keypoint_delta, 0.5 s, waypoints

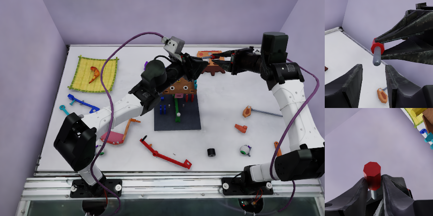R 197 597 539, -59 47 65, -2 80 -60, 16. L 142 595 519, 78 -18 60, 51 -38 -77, 27. Camera 954, 1 87 49, 100 -1 0

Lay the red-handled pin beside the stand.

R500500500500513490500487510 L516492509497499504502496497
